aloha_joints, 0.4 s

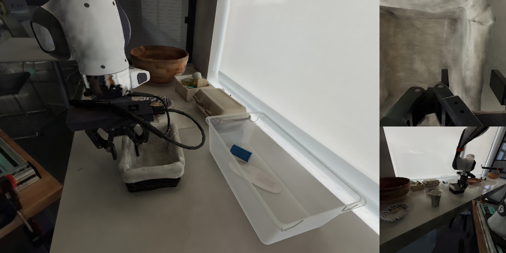R joints -14 21 -37 -146 43 163 -138, 236 -385 59, 3 -5 -100, -73 68 -6, 52. Camera 21 -691 396, 71 42 -57, 55 -83 8
[-0.241, 0.360, -0.647, -2.548, 0.754, 2.847, -2.401, 0.59]

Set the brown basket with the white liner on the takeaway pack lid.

[-0.280, 0.353, -0.612, -2.544, 0.764, 2.848, -2.417, 0.00]
